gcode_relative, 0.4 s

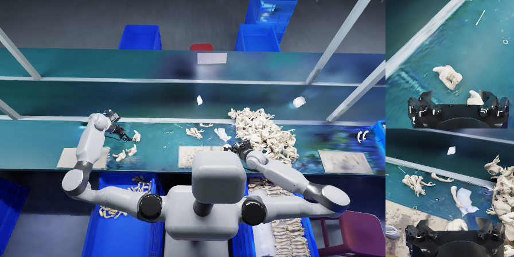R 441 -196 151, 64 29 -71, 39 -92 -2, 88. L 514 476 119, 25 -27 -93, -76 -65 -1, 88. Camera -167 40 1332, 52 0 -85, 2 -100 1

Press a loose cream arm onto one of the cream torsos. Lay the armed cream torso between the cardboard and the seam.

T1 G91 G1 X52.6 Y87.7 Z-20.1 A-4.5 B9.4 C1.4 S87.8
T2 G91 G1 X9.9 Y-0.2 Z-4.0 A0.6 B1.1 C-0.9 S87.8
